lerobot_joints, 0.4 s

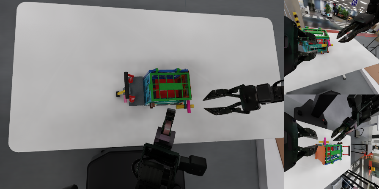R joints -23 -63 33 -113 -23 20 65, 373 -162 168, -5 71 -70, 100 6 -1, 26. L joints -12 30 -74 -135 -79 62 -54, 343 -32 145, 65 -39 -65, -70 4 -72, 29. Camera 300 194 843, 15 -18 -97, -3 -98 18
{"right_j1.pos": -23.0, "right_j2.pos": -63.1, "right_j3.pos": 33.0, "right_j4.pos": -112.9, "right_j5.pos": -22.7, "right_j6.pos": 20.2, "right_j7.pos": 64.9, "right_grip.pos": 27, "left_j1.pos": -11.9, "left_j2.pos": 29.5, "left_j3.pos": -74.1, "left_j4.pos": -135.0, "left_j5.pos": -79.1, "left_j6.pos": 62.3, "left_j7.pos": -54.1, "left_grip.pos": 30}

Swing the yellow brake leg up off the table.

{"right_j1.pos": -21.5, "right_j2.pos": -67.5, "right_j3.pos": 30.0, "right_j4.pos": -111.1, "right_j5.pos": -25.6, "right_j6.pos": 16.2, "right_j7.pos": 67.1, "right_grip.pos": 28, "left_j1.pos": 5.7, "left_j2.pos": 37.3, "left_j3.pos": -65.3, "left_j4.pos": -143.3, "left_j5.pos": -58.5, "left_j6.pos": 60.9, "left_j7.pos": -24.0, "left_grip.pos": 27}
